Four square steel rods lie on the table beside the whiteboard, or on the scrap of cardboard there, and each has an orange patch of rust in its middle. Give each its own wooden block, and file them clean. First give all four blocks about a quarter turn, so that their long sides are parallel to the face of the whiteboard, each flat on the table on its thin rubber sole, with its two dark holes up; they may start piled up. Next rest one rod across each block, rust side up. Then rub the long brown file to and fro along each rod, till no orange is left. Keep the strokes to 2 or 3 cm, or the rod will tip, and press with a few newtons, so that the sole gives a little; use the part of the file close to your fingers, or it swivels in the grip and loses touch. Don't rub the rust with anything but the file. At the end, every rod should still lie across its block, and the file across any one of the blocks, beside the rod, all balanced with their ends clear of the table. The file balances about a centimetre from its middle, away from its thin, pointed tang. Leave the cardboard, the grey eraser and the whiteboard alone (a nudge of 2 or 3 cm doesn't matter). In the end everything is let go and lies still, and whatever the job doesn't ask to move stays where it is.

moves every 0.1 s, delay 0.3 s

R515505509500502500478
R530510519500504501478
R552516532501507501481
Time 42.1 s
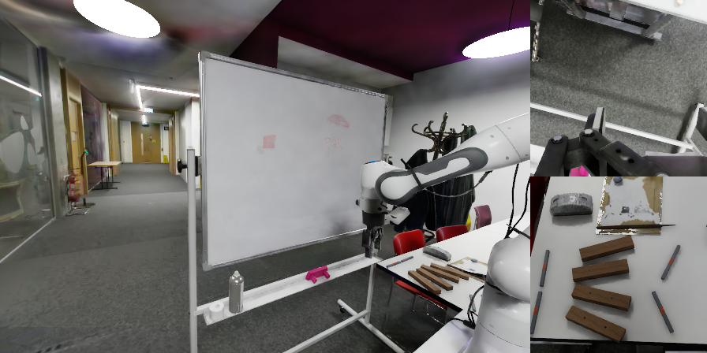C508 R606599438510599495428504431088e683494364

R567519543502508502491
R576521546503508503500
R579521546503508503500
R578521544503508503500
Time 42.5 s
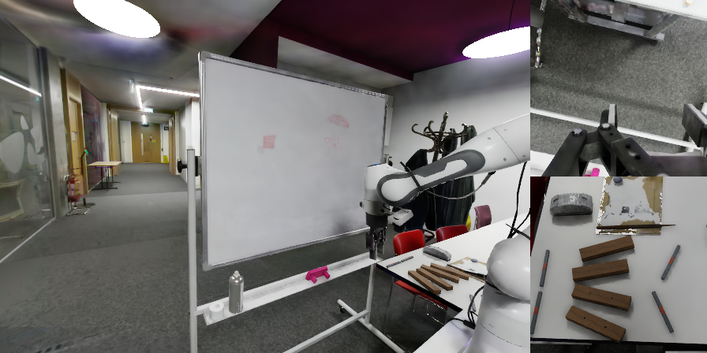C508 R611601442510599494425504434066e683494364

R577521544503508502500
R575522544503507502500
R575523546502507501500
R575525547502507501500
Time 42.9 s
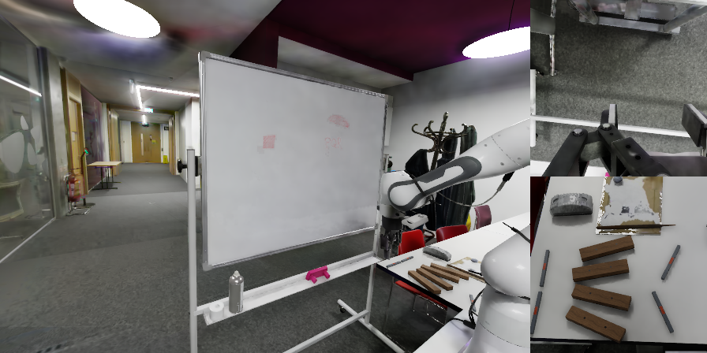C508 R637609458507600495417503444066e683494365

R576526548501508501500
R576525550501508500500
R577525553501508499500
R578525555500508499500
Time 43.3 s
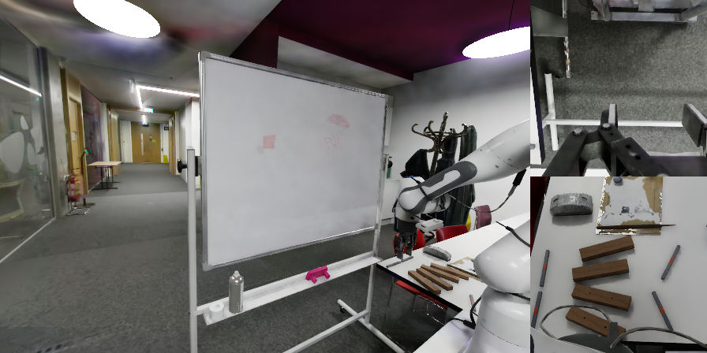C508 R659616470504600497412502452066e681493370

R579526555500507499500
R579527556500508499500
R579527556500508500500
R578529556500508500500
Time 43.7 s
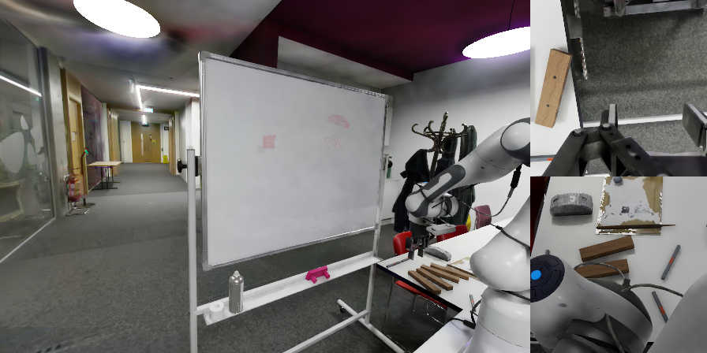C508 R681622482502600499408501462066e679492385

R579531556500507499500
R577537555500505499500
R575543554500503499500
R564544548
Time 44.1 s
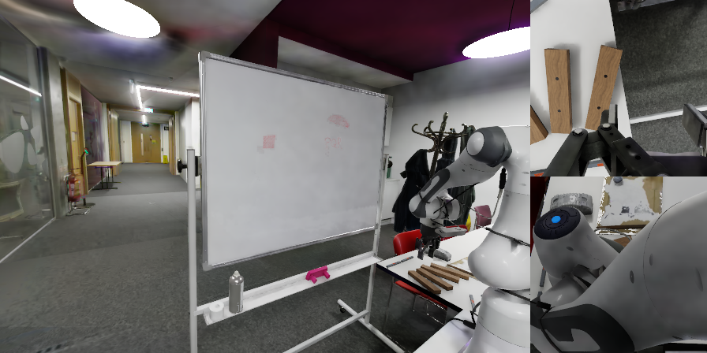C508 R703629496501600500404500471066e678494405

R553543542
R533531531
R517518523
R507506516
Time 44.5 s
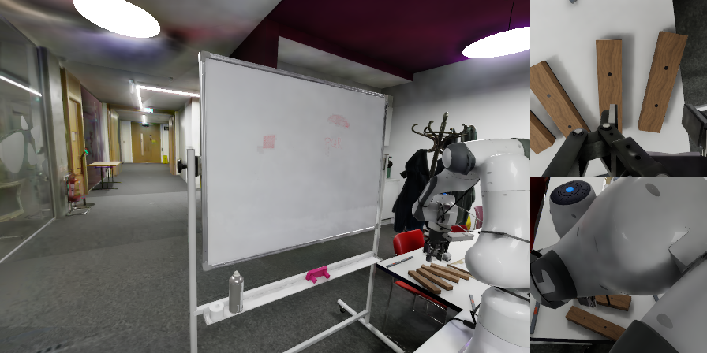C508 R724640507501600499403501476066e679503425

R503499512
R502496509
R502496507
R502498505
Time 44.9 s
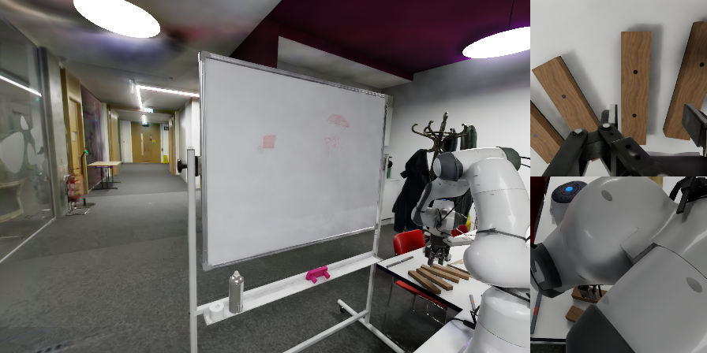C508 R729647512502600498403502476066e680509434

R501499503
hold
hold
hold
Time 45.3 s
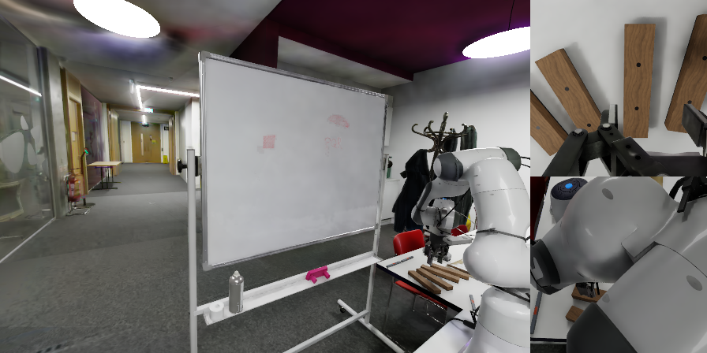C508 R730646514502600500403502475066e681509434

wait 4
R501510499
R502520499
R503538499
R505552500
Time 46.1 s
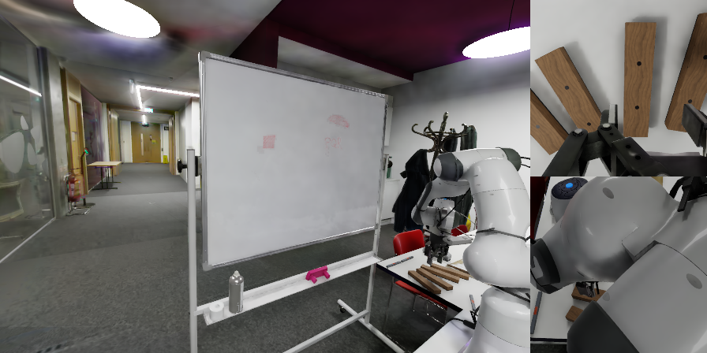C508 R730646514501600500403501475066e681510435

R506553501
R506547503
R505533504
R504521506
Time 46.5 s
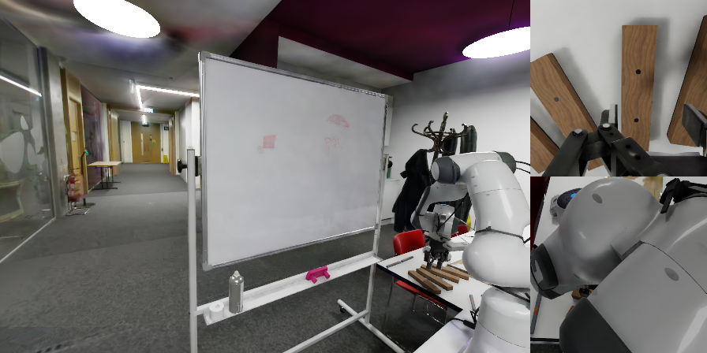C508 R730656513500600499403499475066e682514439

R504509506
R504502505
R504499504
R503498504
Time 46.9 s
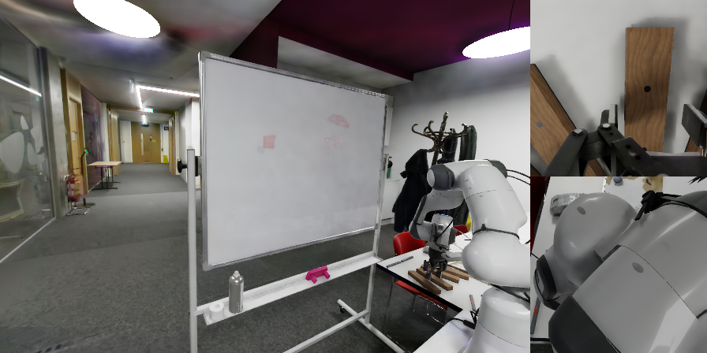C508 R730666512500600498403499475066e684520445

R502499502
hold
hold
hold
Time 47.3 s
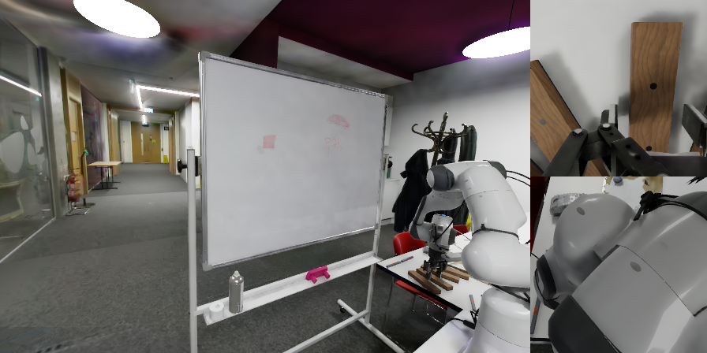C508 R731667514501600499403501475066e684521445

hold
R499500498
R499500498
R499500498
R499500498
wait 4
R500499500500500500460
R500499500500500500460
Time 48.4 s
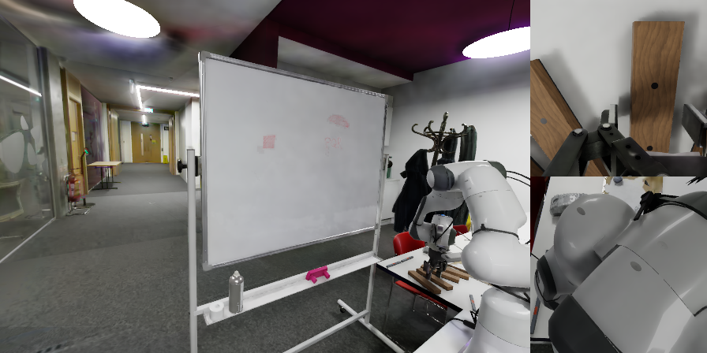C508 R731667514501600499403501475066e684521445

R500499500500500500460
R500499500500500500460
R500499500500500500460
R500499500500500500461
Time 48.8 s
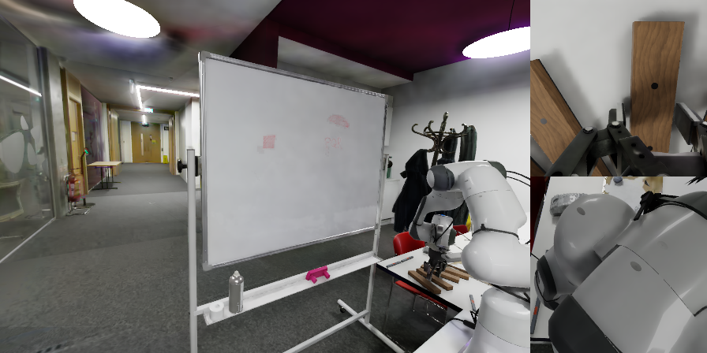C508 R731667514501600499403501475049e684521445

R500499500500500500461
R500499500500500500461
hold
hold
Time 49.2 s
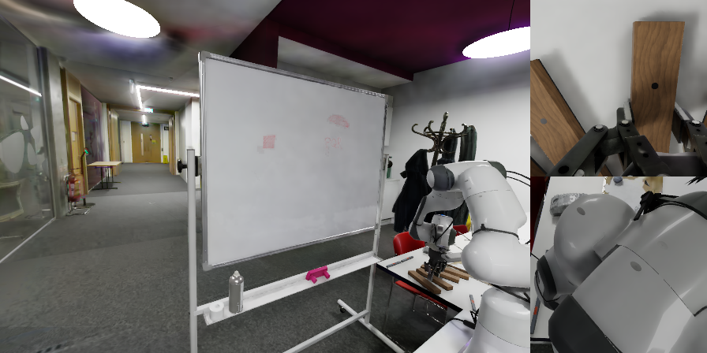C508 R731667514501600500403501475039e684521445

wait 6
R500486499500501500490
R501474498
R509468483499512500490
R517466466498522500490
R523474451498531501490
R525483444498536501490
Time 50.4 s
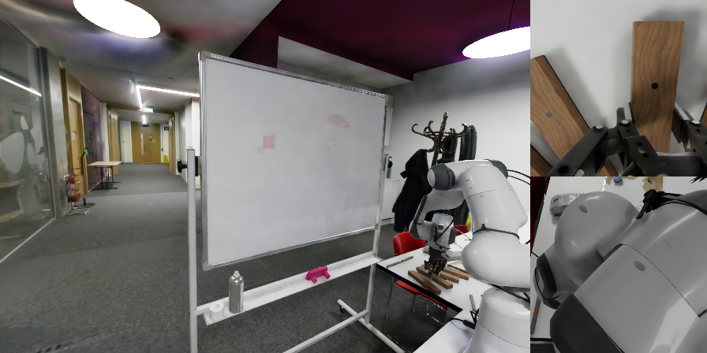C508 R732664514502600501403502476039e684519444

R525491442498539502490
R525495443498540501490
R525497446499540501490
R527498448499540500490
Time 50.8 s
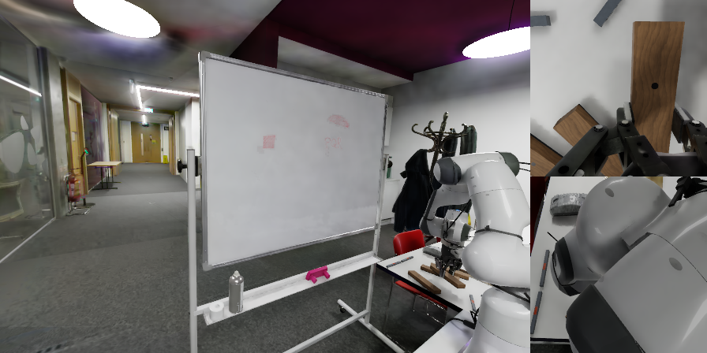C508 R741657502502600500400502504039e685513438

R528498449500540500490
R530497450500540499490
R531499450500541499490
R531500450500541499490
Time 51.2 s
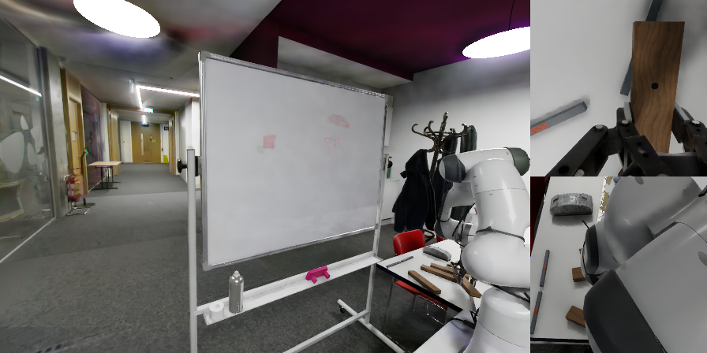C508 R749657485500600498409501541039e687510433

R529508455501538499490
R527516460501534499490
R519521474500524499490
R513524487499515499490
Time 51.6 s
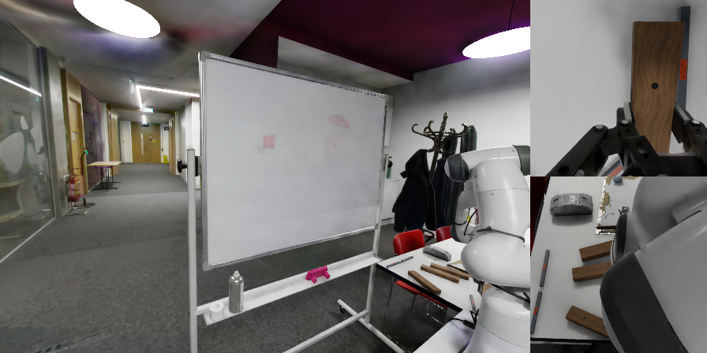C508 R758657469499600498432501573039e690509431

R507525498498508498490
R505524504498505498490
R506518505499503498490
R508512505499503499490
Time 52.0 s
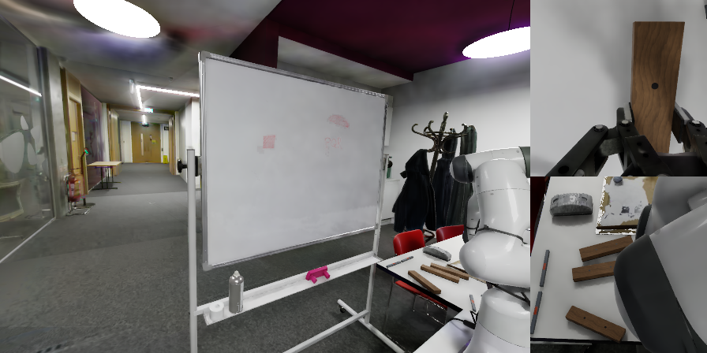C508 R763661459498600500450499586039e694510431

R511508505
R511505505
R510505505
R509505505
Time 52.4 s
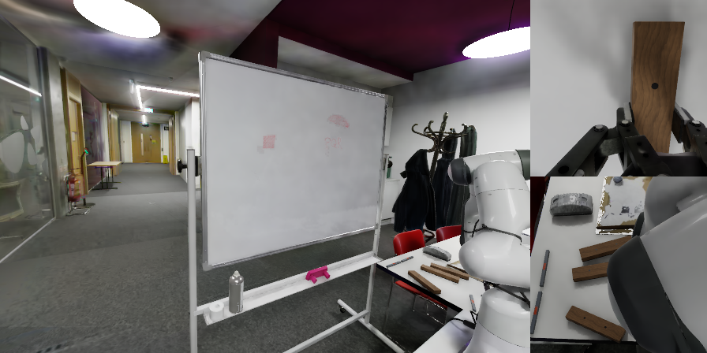C508 R762665459499600499451500587039e695512433

R507505504
R505505503
R502503502
hold
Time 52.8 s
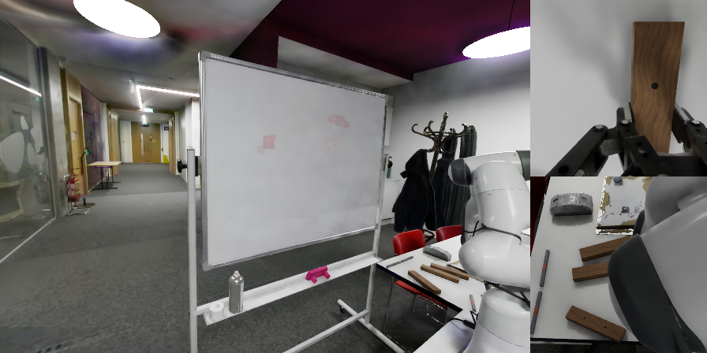C508 R763666460499600499452500588039e695513434

hold
R498498500
R498498499
R498499499
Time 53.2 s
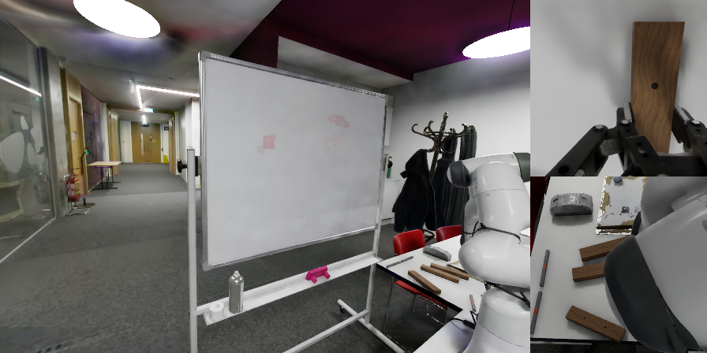C508 R765667460500600498453501588039e696514435

R498499499
R498498499
R498498499
R498498499
R498498499
R498494499500499500527
R498489499500499500527
R498476501500500500527
R498464502500501500520
R492462520500512499511
